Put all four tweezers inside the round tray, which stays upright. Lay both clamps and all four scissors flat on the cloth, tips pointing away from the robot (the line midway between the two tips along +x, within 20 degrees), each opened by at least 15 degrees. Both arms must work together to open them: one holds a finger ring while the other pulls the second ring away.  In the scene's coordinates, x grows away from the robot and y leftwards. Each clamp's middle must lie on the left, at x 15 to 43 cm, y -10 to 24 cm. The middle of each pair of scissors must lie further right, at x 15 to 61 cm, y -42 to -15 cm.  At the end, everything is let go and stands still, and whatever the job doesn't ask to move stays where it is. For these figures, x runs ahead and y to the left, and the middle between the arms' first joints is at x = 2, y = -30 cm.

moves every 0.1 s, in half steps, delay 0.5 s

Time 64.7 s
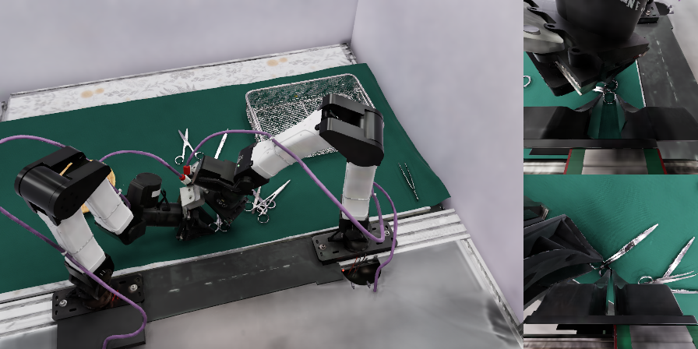C551 R480749414462590522558505581005 L476748408593534516518499402028

R542502516505458488496 L498506493
R539502516506464490496 L498506493
R535502515506472490496 L498506493
R530502511506482490496 L498506493
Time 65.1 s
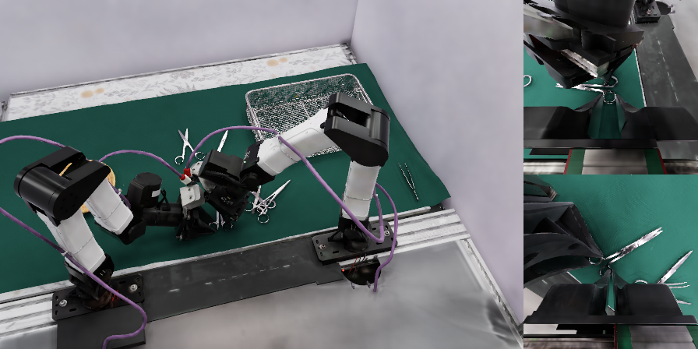C551 R481749414458590514544507590005 L475748408592535517518500402028

R527502508505490491496 L498506493
R525500508505494491514 L498506493496502502516
R525500508505496491510 L498504493496500502516
R525500508505496491508 L498506493496500502516
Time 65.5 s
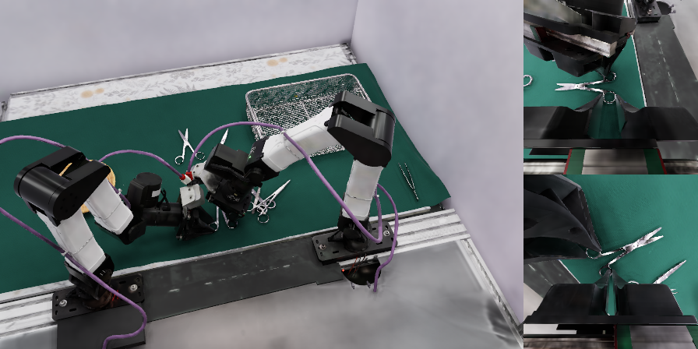C551 R483749416456590506527506596005 L475748408592535517518500402028

R522500509504500493500 L498506490
R519500506502502494500 L498506487494502500500
R511500502 L498506487494502500500
R506500500 L498506487494504500500
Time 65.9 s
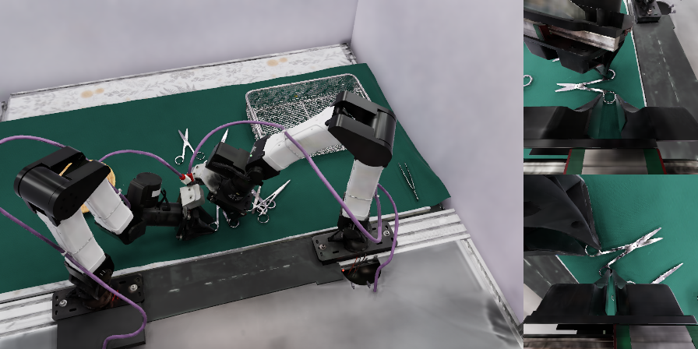C551 R484749416456590505522505597010 L475748409592535518519500402034

L498506487494504500500
L498506487494504500500
L498506487494504500500
L498506487494502500500
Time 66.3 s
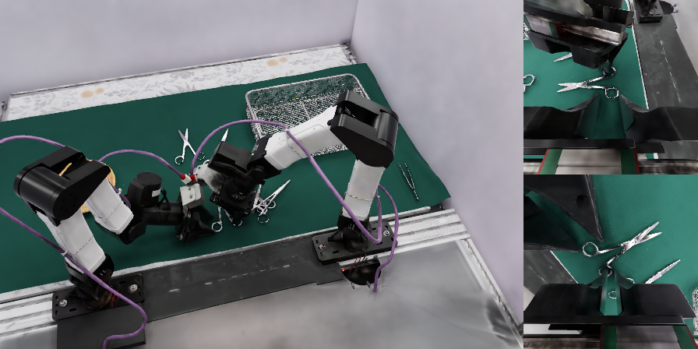C551 R487749417459591506520503598014 L475748409592535518519500402043

L498506487494504500500
L498506487494504500500
L498506487494504500500
L498506487494502500500
L498506487494504500500
R487476502501500508500 L498506487494504500500
R476454506504500517500 L498506487494504500500
R474424509506500524500 L498506487494504500500
R466400515509500532500 L498506487494502500500
R464400516508500531500 L498506487494504500500
R472424520506516524500 L501488496500504497500
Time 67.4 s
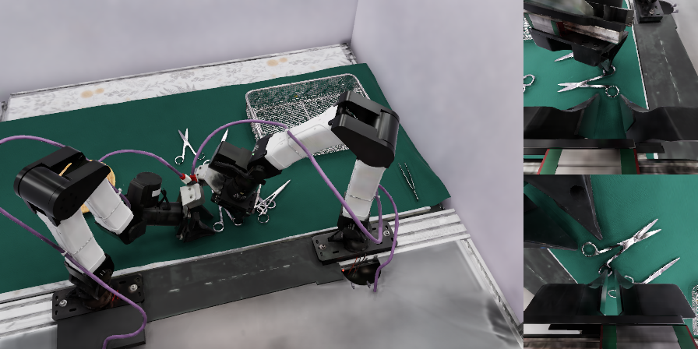C551 R487749417460591506521503598014 L475748409592535518519500402043

R479446521504530517500 L507472504507504492500
R483462522504542511500 L514444512518504486500
R483464522504550511500 L521418524528504480500
R477464520505542512500 L523412528531504480500
